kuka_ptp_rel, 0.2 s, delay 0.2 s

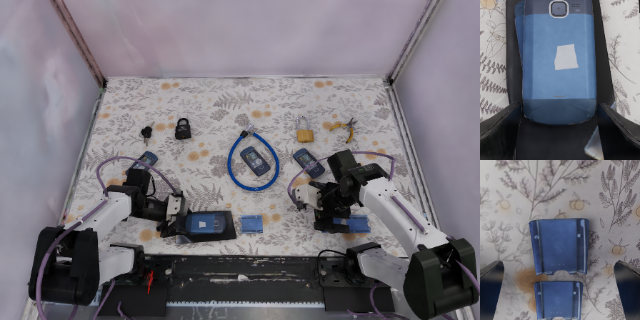R joints 16 63 40 -61 -19 -73, 150 -239 71, -1 32 -95, 100 1 -1, 85. L joints -5 67 23 -40 60 83, 139 169 49, -2 -85 -52, -100 2 0, 56. Camera -176 -5 950, 50 2 -86, 1 -100 -2

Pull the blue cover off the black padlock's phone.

R: PTP_REL {A1 -0.38, A2 1.09, A3 1.13, A4 1.82, A5 -2.36, A6 5.84}
R: GRIP(84.7)
L: PTP_REL {A1 -0.12, A2 -1.34, A3 2.02, A4 -3.48, A5 -0.44, A6 -0.08}
L: GRIP(15.8)
